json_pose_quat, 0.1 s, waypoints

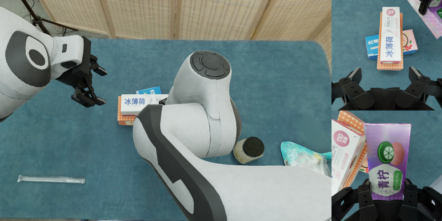R 432 -43 190, -8 17 -98, -84 -54 -3, 48. L 547 153 225, 4 -47 -88, -100 -8 0, 85. Camera 240 -29 852, 36 0 -93, 2 -100 1
{"right": {"position": [0.432, -0.043, 0.190], "rotation": [0.059, -0.875, 0.475, 0.075], "gripper": 0.048}, "left": {"position": [0.547, 0.153, 0.225], "rotation": [0.166, 0.713, -0.657, 0.180], "gripper": 0.085}}

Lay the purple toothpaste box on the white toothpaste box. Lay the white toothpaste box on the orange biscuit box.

{"right": {"position": [0.490, -0.019, 0.213], "rotation": [0.063, -0.796, 0.596, 0.086], "gripper": 0.009}, "left": {"position": [0.534, 0.149, 0.224], "rotation": [0.179, 0.698, -0.668, 0.185]}}
